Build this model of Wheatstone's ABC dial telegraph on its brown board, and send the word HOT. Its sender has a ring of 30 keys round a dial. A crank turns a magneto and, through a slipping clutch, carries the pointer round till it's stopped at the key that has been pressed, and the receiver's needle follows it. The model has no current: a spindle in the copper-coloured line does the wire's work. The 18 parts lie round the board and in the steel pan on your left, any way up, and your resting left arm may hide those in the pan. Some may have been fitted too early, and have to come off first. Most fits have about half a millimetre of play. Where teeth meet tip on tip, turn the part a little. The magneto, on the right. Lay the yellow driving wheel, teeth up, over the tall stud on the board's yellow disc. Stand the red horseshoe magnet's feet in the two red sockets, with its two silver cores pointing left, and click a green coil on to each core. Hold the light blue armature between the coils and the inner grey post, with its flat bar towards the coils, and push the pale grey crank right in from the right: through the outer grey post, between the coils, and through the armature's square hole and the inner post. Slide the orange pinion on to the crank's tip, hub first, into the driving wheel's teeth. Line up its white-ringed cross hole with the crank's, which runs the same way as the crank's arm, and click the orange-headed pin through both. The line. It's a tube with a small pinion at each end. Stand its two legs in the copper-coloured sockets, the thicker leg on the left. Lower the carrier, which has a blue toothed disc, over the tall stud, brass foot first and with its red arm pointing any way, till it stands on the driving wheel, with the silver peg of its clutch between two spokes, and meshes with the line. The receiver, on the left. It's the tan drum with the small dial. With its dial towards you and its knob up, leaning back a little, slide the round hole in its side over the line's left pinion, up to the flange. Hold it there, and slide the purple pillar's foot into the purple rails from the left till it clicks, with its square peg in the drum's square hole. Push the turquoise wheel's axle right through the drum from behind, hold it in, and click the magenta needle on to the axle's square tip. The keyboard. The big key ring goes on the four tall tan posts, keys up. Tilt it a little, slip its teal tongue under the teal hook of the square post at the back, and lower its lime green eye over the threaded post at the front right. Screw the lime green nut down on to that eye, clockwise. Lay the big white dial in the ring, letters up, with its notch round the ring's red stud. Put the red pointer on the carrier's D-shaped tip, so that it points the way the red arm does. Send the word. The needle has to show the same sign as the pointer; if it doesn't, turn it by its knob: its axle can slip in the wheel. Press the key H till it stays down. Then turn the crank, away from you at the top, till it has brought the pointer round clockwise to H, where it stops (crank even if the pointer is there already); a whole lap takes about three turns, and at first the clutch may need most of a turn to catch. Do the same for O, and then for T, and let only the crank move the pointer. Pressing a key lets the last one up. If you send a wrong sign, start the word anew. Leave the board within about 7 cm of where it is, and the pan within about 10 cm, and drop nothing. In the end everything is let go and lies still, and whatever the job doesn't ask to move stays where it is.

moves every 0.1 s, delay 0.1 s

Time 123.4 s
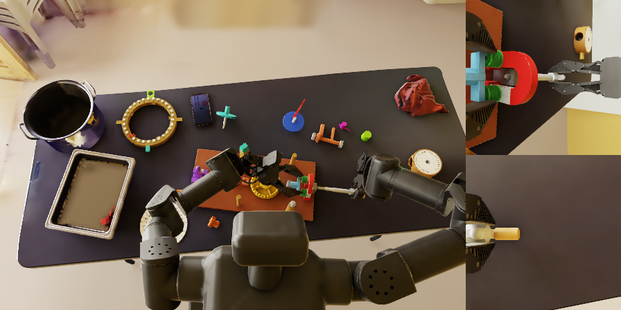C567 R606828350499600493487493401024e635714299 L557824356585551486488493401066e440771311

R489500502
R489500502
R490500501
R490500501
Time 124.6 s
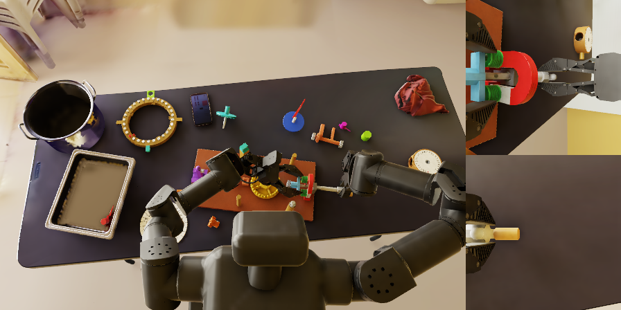C567 R594828352499600493487493401024e631714306 L557824356585551486488493401066e440771311

R489499502
R489499502
R489500502
R490500502
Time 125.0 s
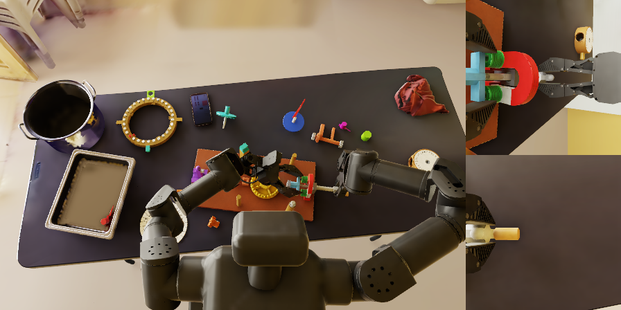C567 R590828352499600493487493401024e629714309 L556824356585551486488493401066e440771311

R490500502
R490500502
R490499502
R490499502
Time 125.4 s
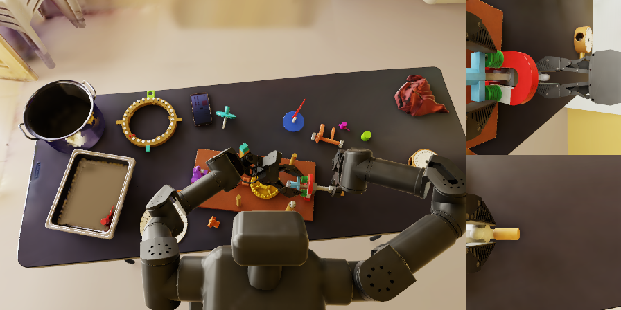C567 R586828352499600493487493401024e627715312 L557824356585551486488493401066e440771311

R489500502
R488500503
R489499502
R490499502
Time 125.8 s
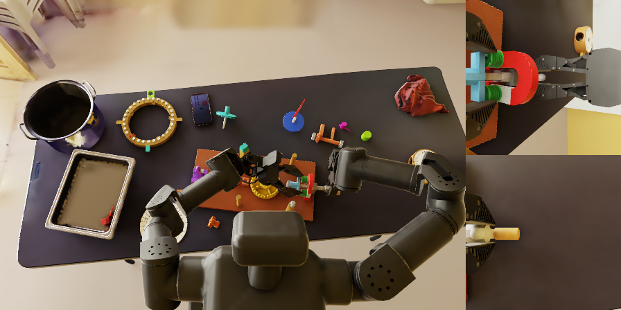C567 R582828353499600493487493401024e625716314 L556824356585551486488493401066e440771311

R489500502
R488500503
R487499503
R489499502
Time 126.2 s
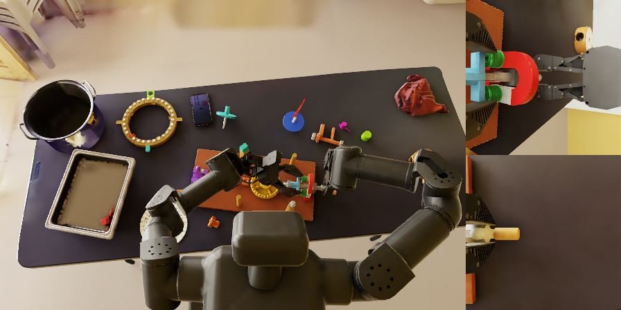C567 R579828353500600493487493401024e623716316 L556824356585551486488493401066e440771311

R488500502
R488500503
R490499502
R492499501
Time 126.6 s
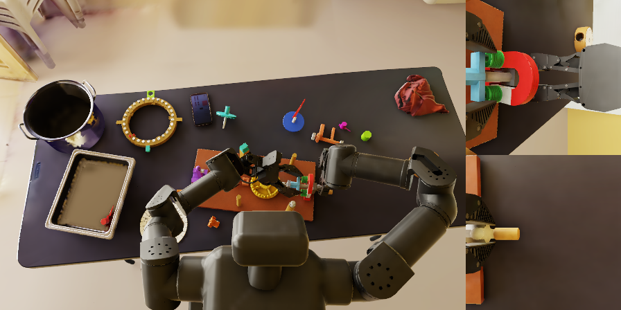C567 R575828354500600493487493401024e620717318 L556824356585551486488493401066e440771311

R496499501
R496499501
R497499501
R497499501
R497499501
R497499501
R497499501
R497500501
R497500501
R497499501
R497499501 L500500500500500500514
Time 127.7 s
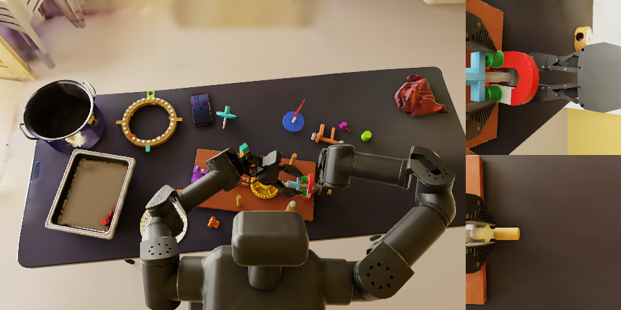C567 R574828354500600493487493401024e620717319 L556824356585551486488493401066e440771311

R497499501 L500500500500500500511
R497499501 L500500500500500500509
R497499501 L497504502
R497499501 L497504502
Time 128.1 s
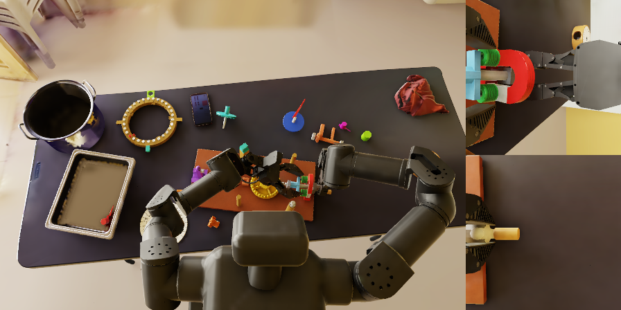C567 R574828354500600493487493401024e620717319 L557823356585550486487493401075e440771311

R497499501 L498503502
R497499501 L499502501
R497499501 L489496502
R497499501 L480489504
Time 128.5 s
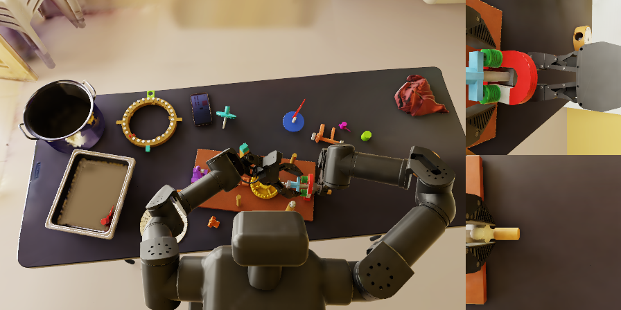C567 R574828354500600493487493401024e620717319 L556823356585551486488493401075e439771311

R497499501 L473482504500500502500
R497499501 L472477502501501504500
R497499501 L459471495502504511500
R497499501 L447467486502506518500
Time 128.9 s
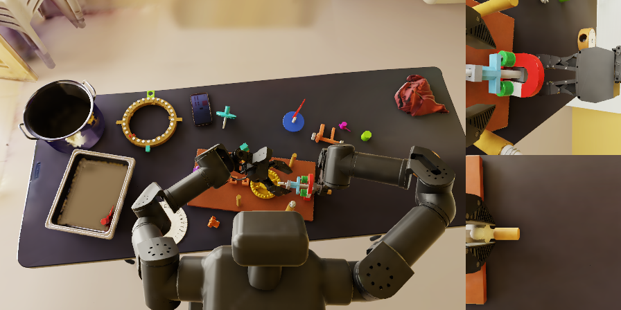C567 R574828354500600493487493401024e620717319 L543817356581556485487491401075e428767312

R497499501 L445467483502506518500
R497499501 L448473481502506516500
R498500500492500502490 L446481480501506516500
R499500499484500502490 L446482480501506516500e474475498
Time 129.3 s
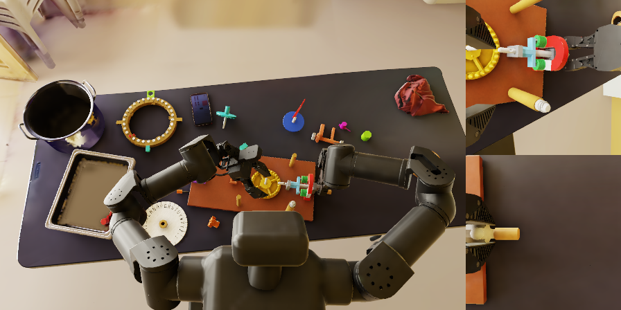C567 R574828354499600491487491401024e619718320 L520807348562575479482487402075e412754314

R499499498477500503490 L445487481501505516500e476476496
R499499498472500504490 L446489480501505516500
R499499498471500504490 L444495479500506517500
R499499498471500504490 L445499478500507517500
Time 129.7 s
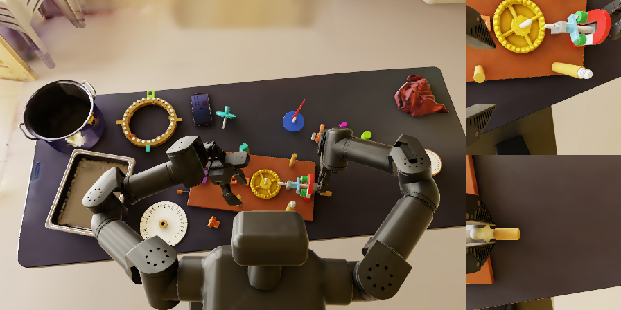C567 R574827353495590457488457411024e608719327 L496803339540588474479482404075e402743312

R499499499478500503490 L446511478499506517500
R499500499484501502490 L448520478499506517500
R499500500492501501490 L461532480498505514500
Re489497505 L473540483498504512500
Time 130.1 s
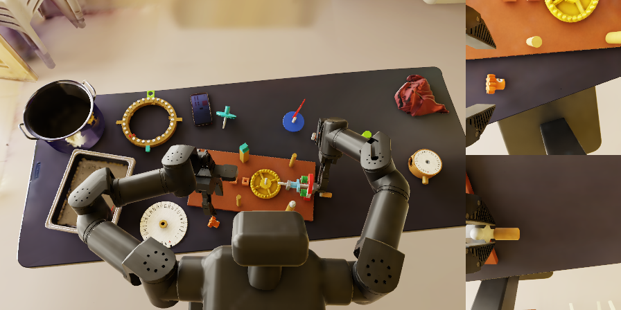C567 R574827352493574433490433427024e593728333 L475809331516594471476475406075e396736310

Re493491505 L486534488498503508500
L495524491498502504500e505513499
L499512498e502509498
L501504496
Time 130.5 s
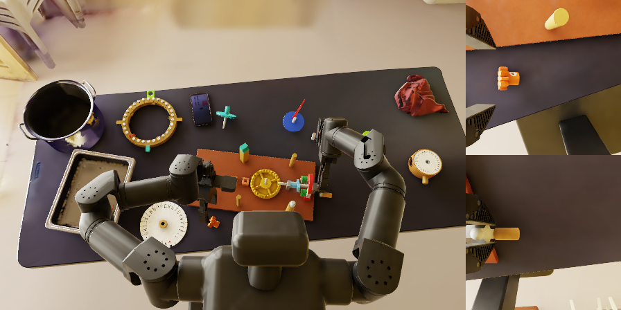C567 R574827352492573432490432428024e591727334 L469820327505595469475471408075e397739310

hold
hold
L502510496
L502521493
L501525490
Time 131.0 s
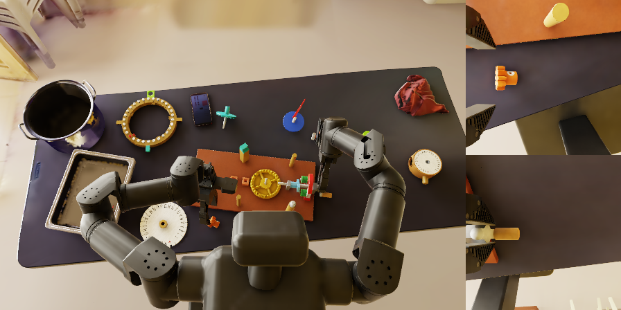C567 R574827352492573432490432428024e591727334 L469823326505595469475471408075e397741309

L501523491
L501520492
L501517493
L501510496500500499476
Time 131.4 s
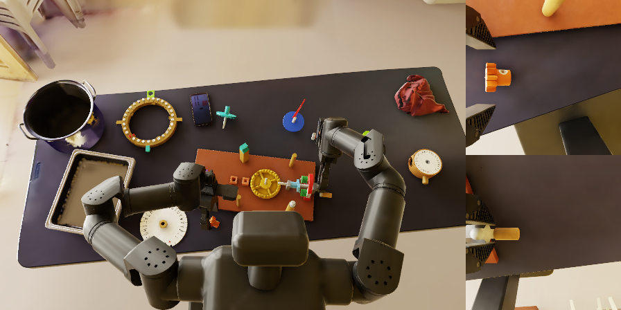C567 R574827352492573432490432428024e591727334 L470832323505595469475471408075e398744308

L500503499500501499476
L499500500500500500482
L500500501500500500493
hold
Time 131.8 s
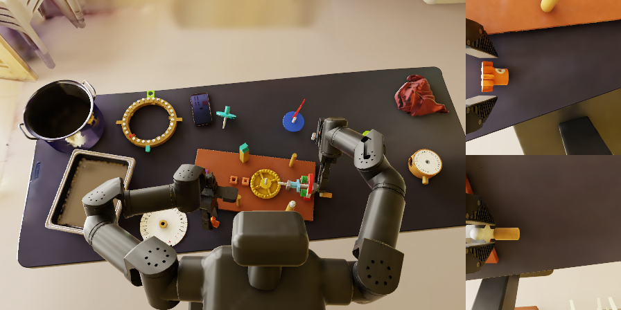C567 R574827352492573432490432428024e591727334 L470834322506595468475471408053e398745307

hold
hold
hold
L500500500500500500460
L500500500500500500460
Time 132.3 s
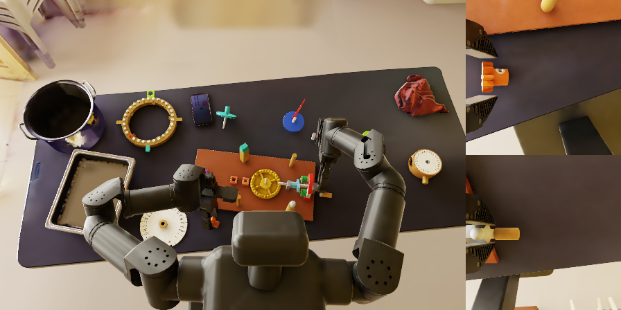C567 R574827352492573432490432428024e591727334 L470834322506595468475471408048e398745307

L500500500500500500460
L500500500500500500460
L500500500500500500460
L500500500500500500460
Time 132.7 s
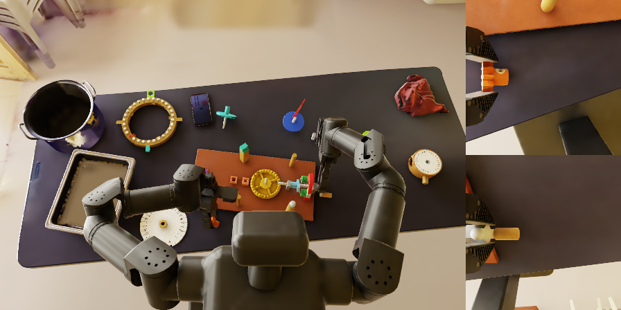C567 R574827352492573432490432428024e591727334 L470834322506595468475471408041e398745307

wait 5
L500488500
L500476500
L509463501503499495490
L517456501505498490490
L534456502505498488490
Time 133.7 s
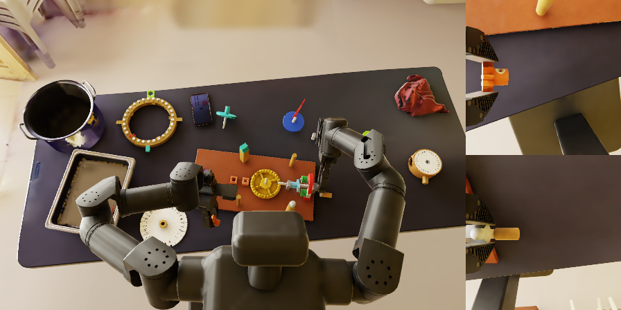C567 R574827352492573432490432428024e591727334 L472823322510595470474473407041e397742307

L548458502503497488490
L558465505504497488490
L560471511506496488490
L562482516507496487490
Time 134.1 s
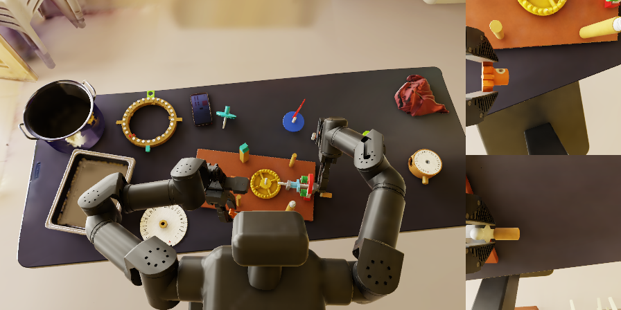C567 R574827352492573432490432428024e591727334 L492807324527593477476484404041e401745310

L562491523510495486490
L555507531512494486490
L549518536513494487490
L535530536511494492490
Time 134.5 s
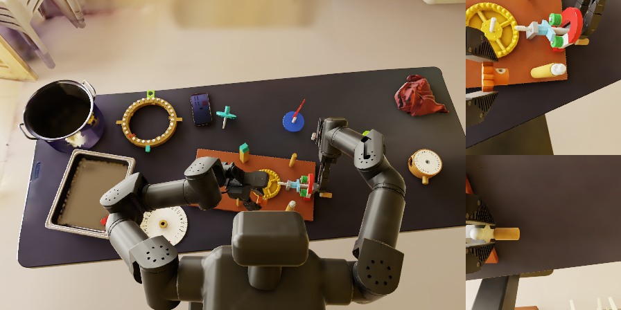C567 R574827352492573432490432428024e591727334 L517805337547588497481506402041e412755313

L526534535510495495490
L514532528505497498490
L506527520
L502523521
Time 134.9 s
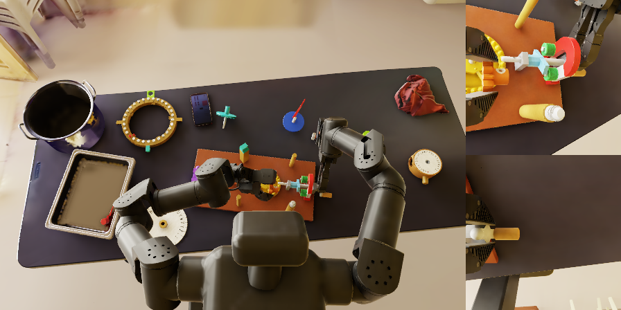C567 R574827352492573432490432428024e591727334 L526817351552585509487519403041e418762311

L501523521
L500521520
L496521519
L500510509
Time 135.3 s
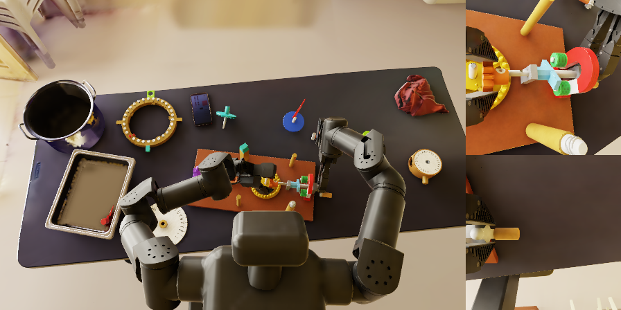C567 R574827352492573432490432428024e591727334 L527825359552585509487519403041e421763312

L499503503
hold
hold
L501499500501500500490
L502498499502500500490
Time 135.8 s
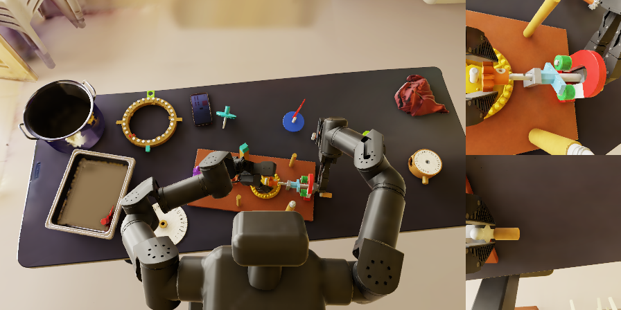C567 R574827352492573432490432428024e591727334 L527826360552585510488519403041e422763312

hold
hold
L501501500
L502501500
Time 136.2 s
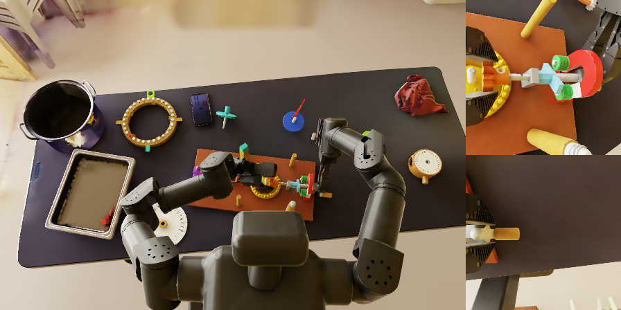C567 R574827352492573432490432428024e591727334 L528826360552585511487520403041e422763312

L504501499
L505501499
L507500499
L508499499
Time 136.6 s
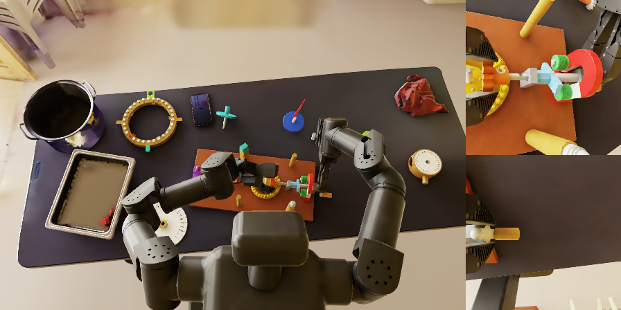C567 R574827352492573432490432428024e591727334 L529826360552585511488520403041e423764313

L507499499
L507499499
L508499499
L507499499
